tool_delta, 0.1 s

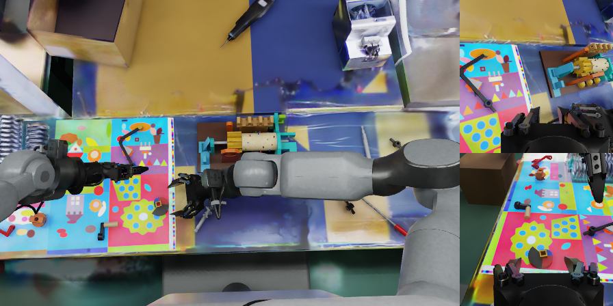R -158 1067 159, -70 70 -10, -14 0 99, 73. L -226 983 228, 62 75 25, 79 -57 -22, 31. Camera 1135, 0 96 26, 100 0 0

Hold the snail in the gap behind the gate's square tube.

R494498506500500500499 L500500500500500500501
